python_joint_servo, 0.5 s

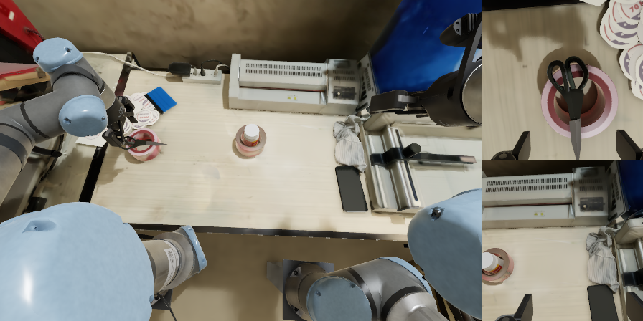R joints -72 -53 -113 -77 82 16, 372 -310 416, 48 1 -88, 0 -100 -2, 88. L joints -59 -86 -121 -63 90 -57, 427 353 143, 0 -1 -100, 100 -4 0, 82. Camera 101 -28 766, 38 2 -92, 7 -100 1
right.servo_j([-1.261, -0.925, -1.967, -1.341, 1.436, 0.275])
right.gripper.move(0.088)
left.servo_j([-1.026, -1.504, -2.119, -1.091, 1.565, -0.992])
left.gripper.move(0.082)

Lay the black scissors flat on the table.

left.servo_j([-0.960, -1.561, -2.128, -1.031, 1.569, -0.922])
left.gripper.move(0.083)
